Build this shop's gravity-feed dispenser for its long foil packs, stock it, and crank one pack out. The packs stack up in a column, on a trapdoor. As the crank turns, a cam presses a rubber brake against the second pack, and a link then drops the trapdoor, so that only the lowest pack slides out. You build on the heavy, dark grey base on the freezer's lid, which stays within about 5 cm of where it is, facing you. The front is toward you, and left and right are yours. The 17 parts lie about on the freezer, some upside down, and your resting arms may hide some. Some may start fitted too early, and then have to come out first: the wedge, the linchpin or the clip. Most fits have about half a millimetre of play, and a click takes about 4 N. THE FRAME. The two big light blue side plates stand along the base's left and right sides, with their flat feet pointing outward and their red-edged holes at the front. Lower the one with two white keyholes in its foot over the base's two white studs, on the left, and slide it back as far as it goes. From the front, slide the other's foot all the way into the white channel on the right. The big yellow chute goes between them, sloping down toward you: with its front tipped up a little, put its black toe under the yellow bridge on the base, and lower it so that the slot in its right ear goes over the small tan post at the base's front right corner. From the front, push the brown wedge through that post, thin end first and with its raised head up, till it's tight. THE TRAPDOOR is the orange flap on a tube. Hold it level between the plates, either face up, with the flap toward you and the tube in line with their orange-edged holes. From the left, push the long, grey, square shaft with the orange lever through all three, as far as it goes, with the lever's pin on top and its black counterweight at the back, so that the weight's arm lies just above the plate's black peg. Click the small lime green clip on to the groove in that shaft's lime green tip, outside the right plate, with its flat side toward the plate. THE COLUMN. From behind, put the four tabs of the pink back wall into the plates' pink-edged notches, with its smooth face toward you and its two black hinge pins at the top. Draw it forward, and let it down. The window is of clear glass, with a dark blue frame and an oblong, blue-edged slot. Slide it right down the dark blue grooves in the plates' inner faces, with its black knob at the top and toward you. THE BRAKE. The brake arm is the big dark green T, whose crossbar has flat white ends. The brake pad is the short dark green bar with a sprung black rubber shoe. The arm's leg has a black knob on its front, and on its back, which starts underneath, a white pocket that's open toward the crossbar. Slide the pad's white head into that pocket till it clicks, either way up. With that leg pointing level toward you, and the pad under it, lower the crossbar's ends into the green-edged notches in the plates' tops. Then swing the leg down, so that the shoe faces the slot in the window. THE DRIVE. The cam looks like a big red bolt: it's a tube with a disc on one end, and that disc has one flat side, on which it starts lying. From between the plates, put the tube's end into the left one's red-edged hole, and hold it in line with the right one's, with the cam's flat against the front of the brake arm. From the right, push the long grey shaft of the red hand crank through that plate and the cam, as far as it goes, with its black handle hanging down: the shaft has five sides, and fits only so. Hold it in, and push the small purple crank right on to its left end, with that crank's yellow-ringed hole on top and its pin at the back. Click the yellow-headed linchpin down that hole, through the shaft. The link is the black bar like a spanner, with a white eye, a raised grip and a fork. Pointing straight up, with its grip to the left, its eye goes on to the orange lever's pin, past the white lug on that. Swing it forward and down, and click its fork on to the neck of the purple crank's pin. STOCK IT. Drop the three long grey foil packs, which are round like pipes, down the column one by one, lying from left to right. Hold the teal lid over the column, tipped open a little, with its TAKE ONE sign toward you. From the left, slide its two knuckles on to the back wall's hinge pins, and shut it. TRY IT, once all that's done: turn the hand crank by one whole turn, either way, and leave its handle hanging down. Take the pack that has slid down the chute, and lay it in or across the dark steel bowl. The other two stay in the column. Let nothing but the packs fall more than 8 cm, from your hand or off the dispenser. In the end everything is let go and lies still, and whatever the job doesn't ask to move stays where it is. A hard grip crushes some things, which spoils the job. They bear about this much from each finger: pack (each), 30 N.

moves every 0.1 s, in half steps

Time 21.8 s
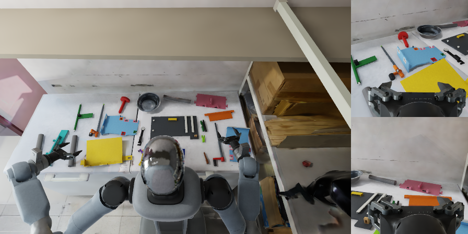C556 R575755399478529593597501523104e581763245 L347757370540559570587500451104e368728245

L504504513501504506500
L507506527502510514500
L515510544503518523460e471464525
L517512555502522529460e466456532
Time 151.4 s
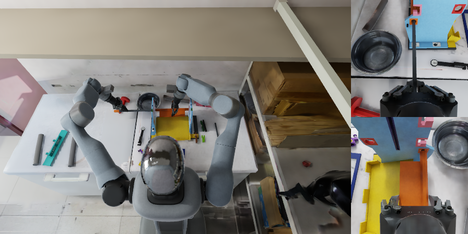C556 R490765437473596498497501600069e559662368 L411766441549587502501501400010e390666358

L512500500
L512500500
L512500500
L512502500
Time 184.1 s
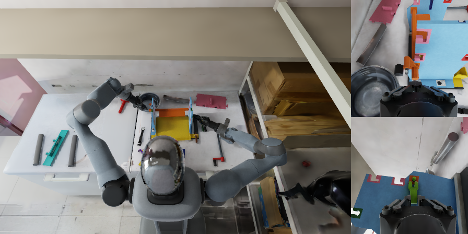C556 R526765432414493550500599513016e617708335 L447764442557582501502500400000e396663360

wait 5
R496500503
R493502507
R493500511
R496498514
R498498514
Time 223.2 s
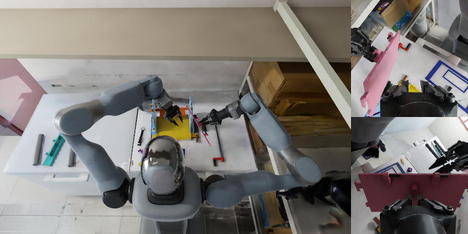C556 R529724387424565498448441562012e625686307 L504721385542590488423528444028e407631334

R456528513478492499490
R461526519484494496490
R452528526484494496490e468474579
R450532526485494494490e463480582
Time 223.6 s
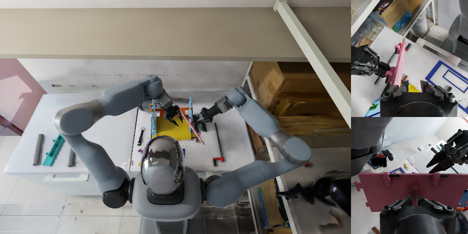C556 R519730391427567486443451566012e619678322 L504721385542590488423528443028e407631334

R467522520488496497490
R470512510492496497490
R469510504494496497490 Le491508507
R468508500496494498490 Le491508507
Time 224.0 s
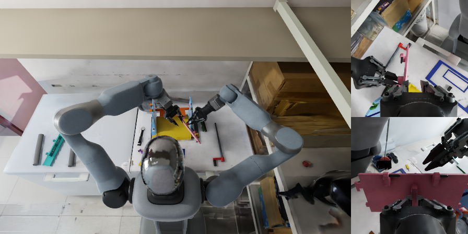C556 R513733392430568480439457567012e614676331 L504720385542590488423529444028e407632335

R473506503496496498490
R477504503
R486500502
R490500499498498500490
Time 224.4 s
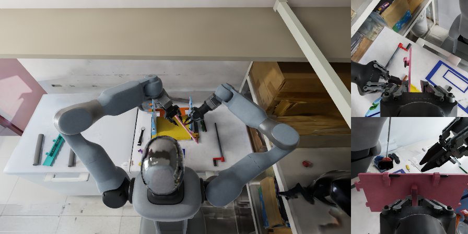C556 R510734393431569478438459566012e612674335 L504720385542590488423529444028e406632335

R486500496
R484502496498496500490
R484502496
R484502496496496499490
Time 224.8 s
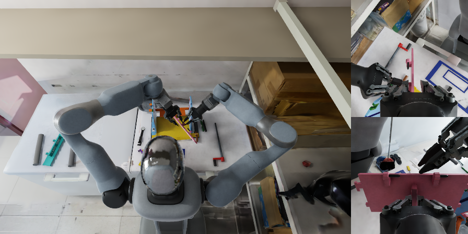C556 R508735392432570476436460566012e610673337 L504720385542590488423529444028e406632335

R490498497
R494498499
R498498500
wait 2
L510518497
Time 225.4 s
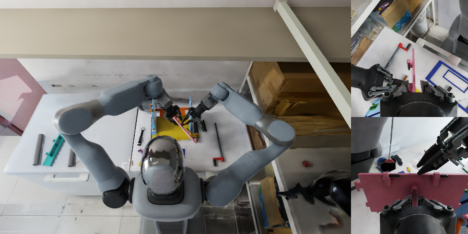C556 R506735392433569475435461566012e609673338 L505721385542590488423529443028e406632336

L517532496500500498500
L517538490
L511526493
L509520495e498510514
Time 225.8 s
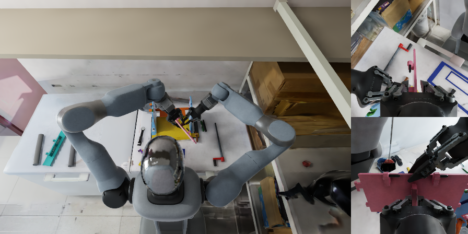C556 R506735392432569474435461566012e609673338 L507726384543590488423529444028e408633338

L508520497e496510514
L509516493
L506514497
L506514497
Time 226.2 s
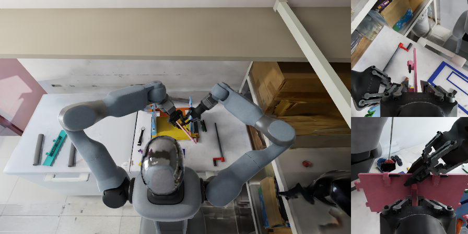C556 R506735392432569474435461566012e609673338 L509729384543589488423530443028e408634340

L504512497
L504512497
L506512497
L504512497e495510511
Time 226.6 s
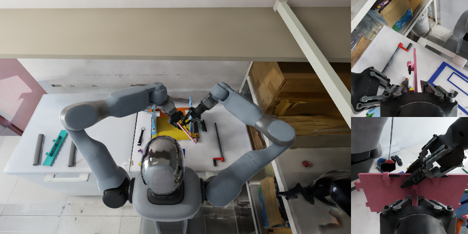C556 R506735392432569474435461566012e609673338 L510731383543590488423530444028e408635341

L502506498e493510509
hold
L500500498500500500472
L500500500500500500472
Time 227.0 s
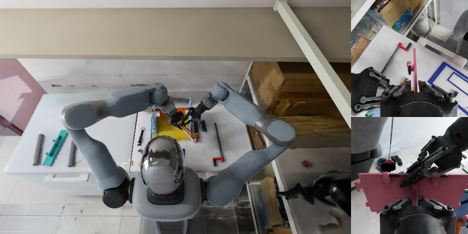C556 R506735392432569474435461566012e609673338 L510732383543590488423529444018e408636342

L500500500500500500483
L502500500500500498495
L502500500500500498495
L500500500500500500495
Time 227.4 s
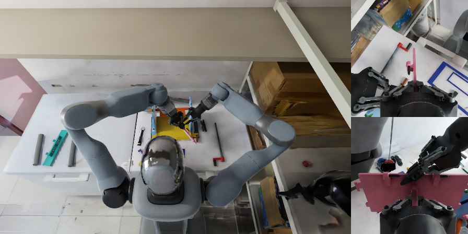C556 R506735392432569474435461566012e609673338 L510732383543590488423529444006e407636342

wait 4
R500500500500500500514
R500500500500500500512
R500500500500500500509
hold
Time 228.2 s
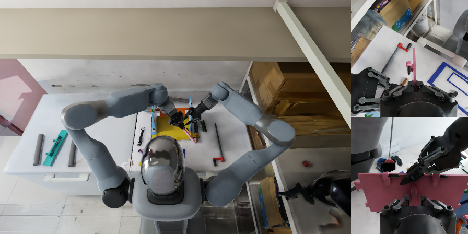C556 R506734392432569474435461566022e609673338 L510732383543589488423529444006e407636342

hold
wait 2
R510494503
R518486504
R531472512
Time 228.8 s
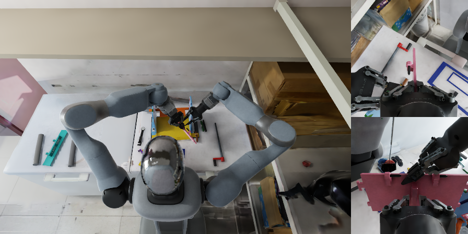C556 R508733392433569474435462565022e610673338 L510732383543590488423529444006e407636342

R538460517
R542456521
R540458519
R525474513 L494478501497494494495
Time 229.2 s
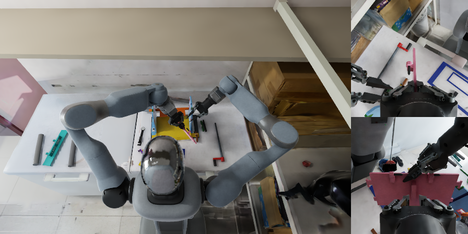C556 R515726395433569474435461565022e610672336 L510732383543590488423529444006e407636342

R509490507 L488458500494490487495e451514488
L479440503492486483495e432520479
L482432498491484479495
Re494484497 L482438498492486481495
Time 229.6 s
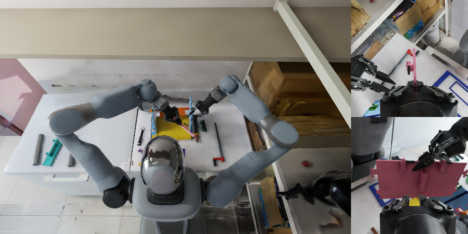C556 R516724396432569474435461566022e610672336 L506719383556582488434535433006e395640337

Re494482497 L480438497492488481495
L478436499490486481495
L479440503492486481495
L481440504494486481495
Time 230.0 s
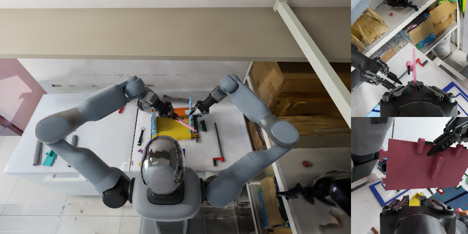C556 R517724396432569474435461566022e610670335 L502706383568572489446539425006e384644331

L479436505493484479495
L479440505494486481495e453532476
L478444513494486481495e454534478
L480438516495484477495
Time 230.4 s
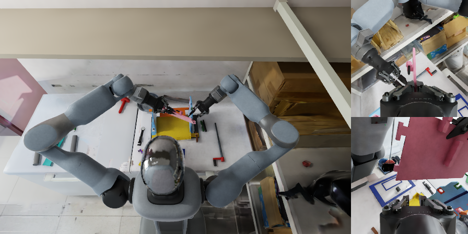C556 R517724396432569474435461566022e610670335 L498694386579561494461542418006e375649326

Re494486499 L481448520496484481495
Re494486499 L480452528496484481495
L479452538497480479495
L479460536498482484495
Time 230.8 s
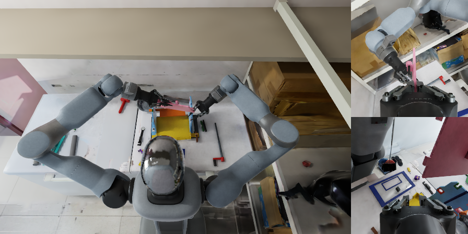C556 R516724396432569474435461566022e609668335 L494684392587550503478544413006e369654322

L488472545496482485495
L494476562494478485495
L490484559496480487495
L503502557497484492495e500512518
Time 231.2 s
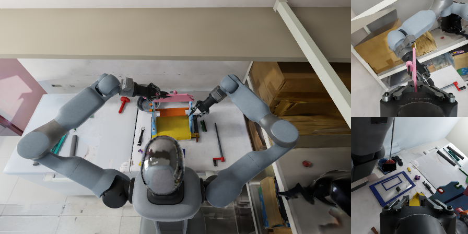C556 R517724396432569474435461566022e609668335 L493680401590542513493543410006e368656322

L512516562495484493495
L518522565495484495495
L511512538496492498495
L509516537496494499495
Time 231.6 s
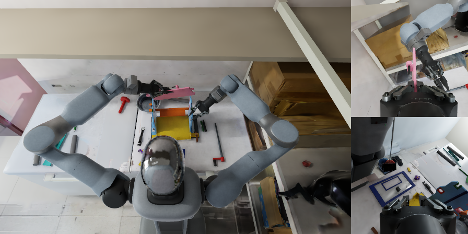C556 R517724396432569474435461566022e609668335 L496683414589540521504539408006e371656328

L513524556496494499495
Re494490499 L516532565494494499495
Re494490499 L509518543496494498495
L507518543496496499495
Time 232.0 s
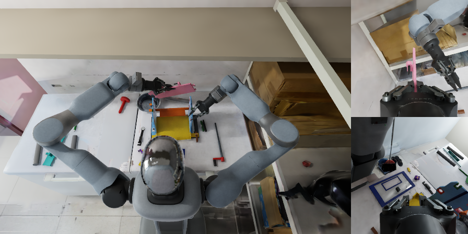C556 R516724396432569474435461566022e608667335 L498689424588541523507536407006e376655335

L511524554496498501495
L512534564494496503495
L505518541
L501522540496498503495e518512531
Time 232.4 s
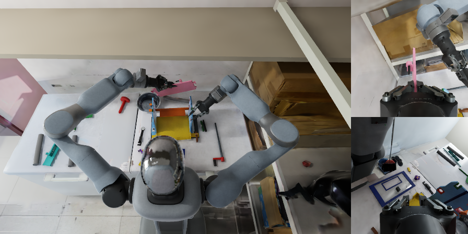C556 R517724396432569474435461566022e608667335 L500694434587543523508533406006e382655343

L502534551493498505495e529514542
L504542561491496507495
L501522540496496503495
L495526538493496505495
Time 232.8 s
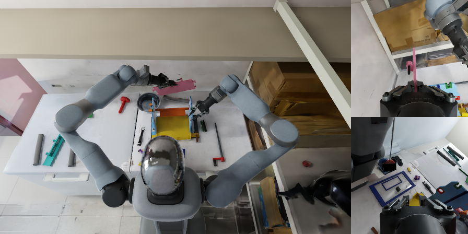C556 R517724396432569474435461566022e608667335 L501701443585548522508529405006e389657350

L492542545489498511495
L491554553486498514495
L491530537493496507495
L491536527491496509495
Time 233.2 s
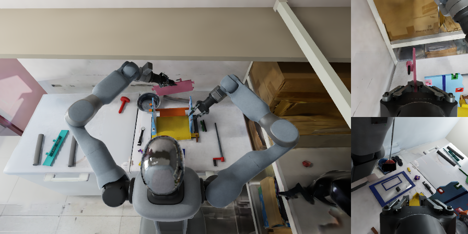C556 R517724396432569474435461566022e608667335 L500709450581556519508521403006e396658357

L491556521484500514495
L491570523482500516495
L490568517484498516495
L493558507486500514495
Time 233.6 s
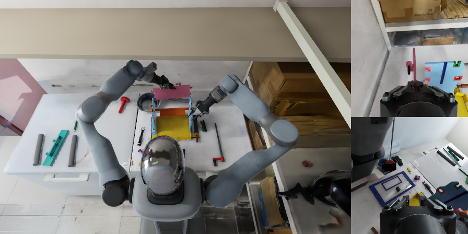C556 R517724396432569474435461566022e608667335 L498723453573567511505510401006e404661363

L498542498489502509495e516522520
L498532498491500505495e506520515
L501526496492500503495
L501516496
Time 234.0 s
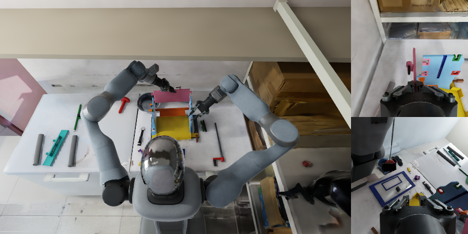C556 R517724396432569474435461566022e608667335 L498729452571571506504504400006e407664366

L501516492
L499516490
L498516486
L497512490
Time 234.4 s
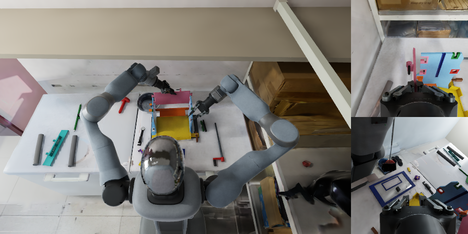C556 R517724396432569474435461566022e608667335 L499733450570571505504503400006e406664366

L499510490
L499510492
L499510490
L499508492
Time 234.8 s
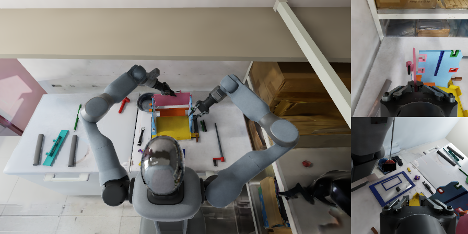C556 R517724396432569474435461566022e608667335 L499735448570571505504503400006e405664365

L499504494
hold
hold
hold
L496500498
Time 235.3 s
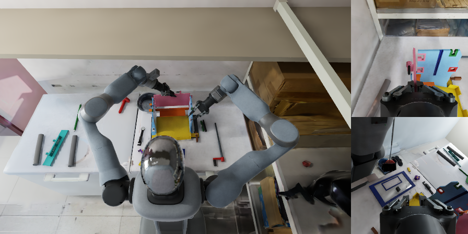C556 R517724396432569474435461566022e608667335 L499735448570571505504503400006e404664365

L497502494500500502495
L497502492498498504495
L499502492
L501502490
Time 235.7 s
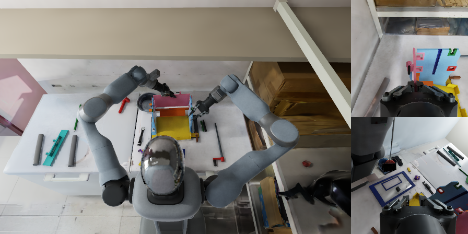C556 R517724396432569474435461566022e608667335 L498735446569572505505503400006e404663364

L500502486
L499500490
L502500488
L502500486
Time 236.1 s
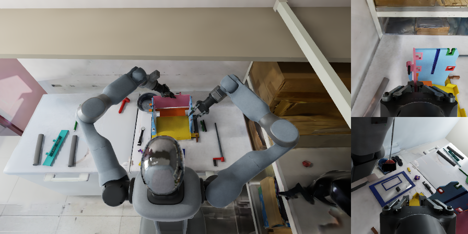C556 R517724396432569474435461566022e608667335 L498735445569572506505503400006e402663363

L500500488
L500502486
L500502482
L502502484
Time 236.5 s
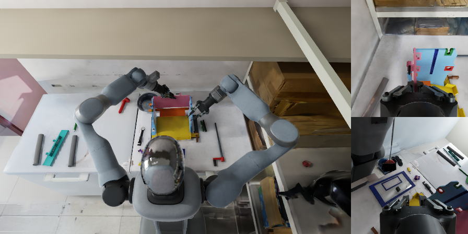C556 R517724396432569474435461566022e608667335 L498735444569572507506504400007e401662362

L502502484
L502502486
L502502484
L502502484
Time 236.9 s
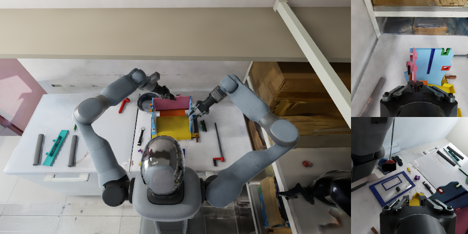C556 R517724396432569474435461566022e608667335 L498736441569572505505503400006e400661361

L501500490
L501500492
L501500492
L501500494
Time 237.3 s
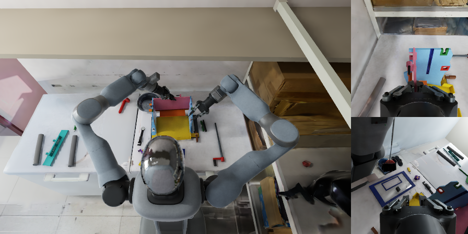C556 R517724396432569474435461566022e608667335 L498736441569572506505503400006e400661361

L501502494
L501502496
L501500496
L501500496
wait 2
L500506500
L500510502
L500510502
L500510500
L500512500
L500514500
L500516500
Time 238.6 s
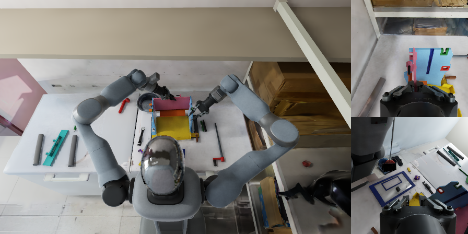C556 R517724396432569474435461566022e608667335 L498736441570572506505503400006e400662361

L500516500
L500518500
L500520500
L498522500
L498522500
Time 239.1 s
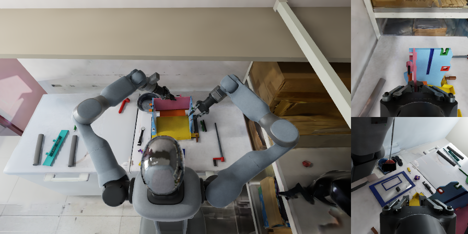C556 R517724396432569474435461566023e608667335 L499736441570571506505503400006e399662361

L500500500500500500495
hold
hold
L500504500
L500504500
L500506500
L500510500
L500508500
L500508500
L500508500
L500508500
L500508500
L500508500
L500508500
L500508500
L500502500
L500498500
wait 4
L500502500
L500502500501500496495
L500506500
L500512498
L500512498
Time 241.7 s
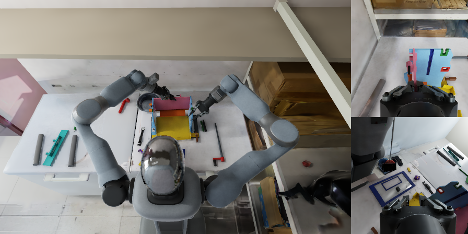C556 R517724396432569474435461566023e608667335 L499736441571570506505503400006e399662361

L500516498
L500518500
L500520498
L498524498
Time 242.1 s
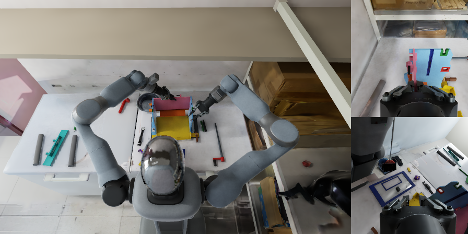C556 R517724396432569474435461566023e608667335 L499736441572569506505504400007e398663361

L498526498
L500500500500500500495
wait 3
L500500500
L500498500
L500498500
L498498498
L498504498
L500510498
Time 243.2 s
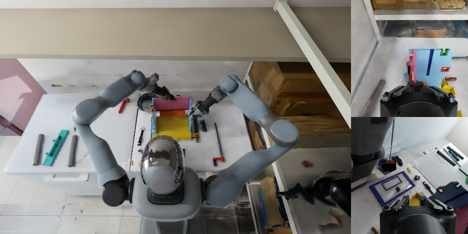C556 R517724396432569474435461566023e608667335 L499736441572569506505504400006e398663361

L500510498
L498512498
L498514498
L498516498
L498520498
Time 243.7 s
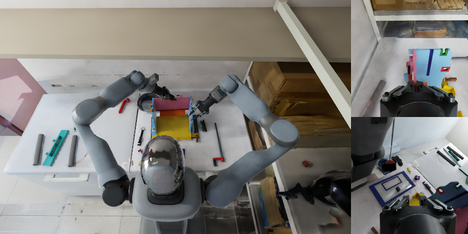C556 R517724396432569474435461566023e608667335 L499736441572569506505504400006e398663361

L498522498
L498524498
L498524498
L500500500500500500495
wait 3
L500500500
L500498500
hold
L498498500498500504495
